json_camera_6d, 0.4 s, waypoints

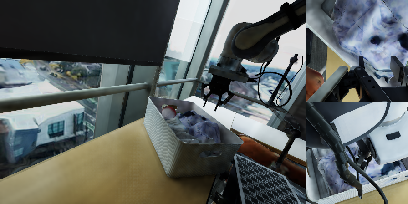R 260 22 675, -25 91 32, -88 -35 31, 46. Camera 408, 25 -90 -35
{"arm": {"position": [0.260, 0.022, 0.675], "rotation": [-0.395, 0.208, -0.895, -0.883, -0.355, 0.307], "gripper": 0.046}}

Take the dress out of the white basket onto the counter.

{"arm": {"position": [0.251, 0.072, 0.691], "rotation": [-0.416, 0.225, -0.881, -0.874, -0.367, 0.319], "gripper": 0.046}}
